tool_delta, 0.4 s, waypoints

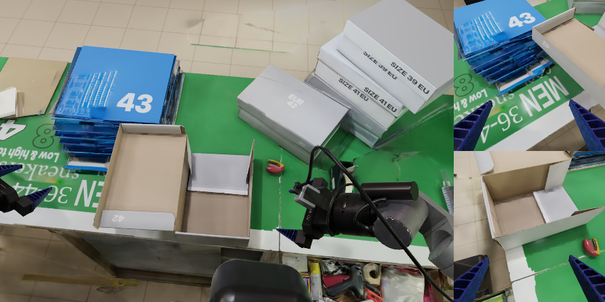R 161 824 303, -68 66 30, 36 -5 93, 103. L -459 786 369, 45 57 68, 83 2 -56, 103. Camera 1030, 1 87 50, 100 -2 0

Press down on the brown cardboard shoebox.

R544412592531500480500
